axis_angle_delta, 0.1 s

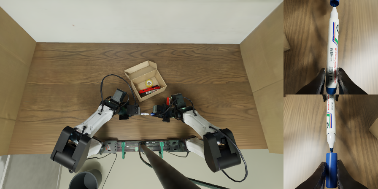R 189 -77 59, 2 76 -65, 100 -5 -2, 15. L 195 58 61, -3 -57 -82, -100 2 2, 15. Camera 38 33 903, 32 -4 -95, -1 -100 3

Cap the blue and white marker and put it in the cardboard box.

right position: 0.1 0.8 0.1; rotation: -0.04 0.00 1.00 1.0; gripper: 0.0
left position: 0.0 0.0 0.0; rotation: -0.11 -0.99 0.04 0.1; gripper: 0.0
